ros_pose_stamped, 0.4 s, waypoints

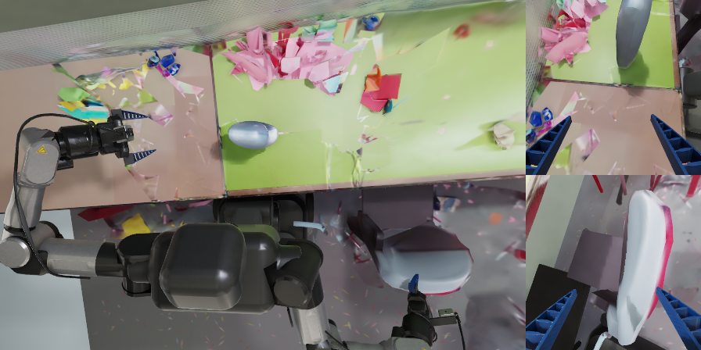R -210 -650 85, 37 -39 -84, -90 -36 -23, 100. L 347 251 292, 15 -62 -77, -98 -20 -3, 100. Camera 303 -211 1168, -9 12 -99, -1 -99 -12
right_pose: {position: {x: -0.2100, y: -0.6496, z: 0.0846}, orientation: {x: 0.777, y: -0.562, z: 0.279, w: 0.052}}
right_gripper: {position: 0.1001}
left_pose: {position: {x: 0.3472, y: 0.2513, z: 0.2921}, orientation: {x: 0.724, y: -0.599, z: 0.273, w: 0.205}}
left_gripper: {position: 0.1002}

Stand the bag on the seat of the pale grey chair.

right_pose: {position: {x: -0.0960, y: -0.6188, z: 0.1175}, orientation: {x: 0.885, y: -0.361, z: 0.292, w: 0.027}}
right_gripper: {position: 0.1008}
left_pose: {position: {x: 0.3471, y: 0.2513, z: 0.2919}, orientation: {x: 0.725, y: -0.599, z: 0.273, w: 0.205}}
left_gripper: {position: 0.1010}
